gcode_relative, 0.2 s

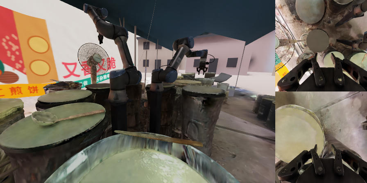R -217 -981 185, 0 0 -100, -99 17 0, 55. L 589 73 554, 0 1 -100, -99 17 1, 52. Camera -667 684 288, 70 -68 -23, -69 -72 0

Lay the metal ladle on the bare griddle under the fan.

T1 G91 G1 X0.0 Y0.0 Z0.0 A0.0 B0.0 C0.0 S55.3
T2 G91 G1 X17.7 Y41.5 Z-14.3 A-0.1 B0.0 C5.0 S52.2
